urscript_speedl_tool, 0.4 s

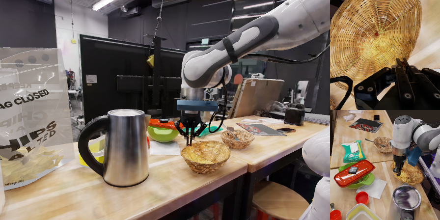R 106 238 633, 1 100 -2, -100 1 6, 7. Camera 323, 1 17 99, 100 -4 0

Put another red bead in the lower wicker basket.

speedl(in_tool([0.041, -0.087, 0.036, 0.00, 0.00, 0.00]), a=5)
rq_move(255)
